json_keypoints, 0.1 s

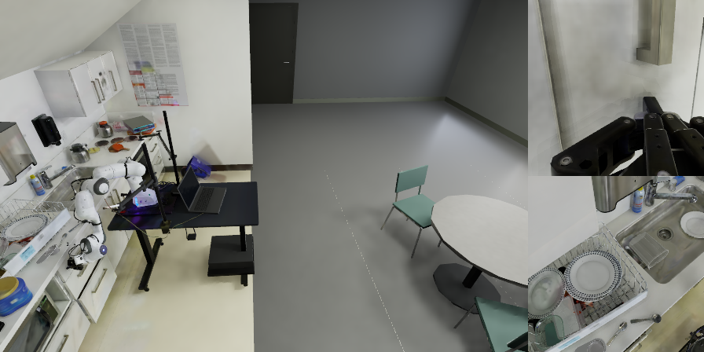R 389 555 -118, 87 0 -49, -49 3 -87, 0. Camera -948 1936 1553, -5 -83 -56, -100 6 0
{"arm": {"points": [284.5, 555.8, -59.0, 393.8, 554.9, -109.3, 384.0, 555.6, -126.8]}}

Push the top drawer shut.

{"arm": {"points": [299.2, 554.8, -76.5, 408.5, 554.1, -127.2, 398.4, 554.1, -144.8]}}
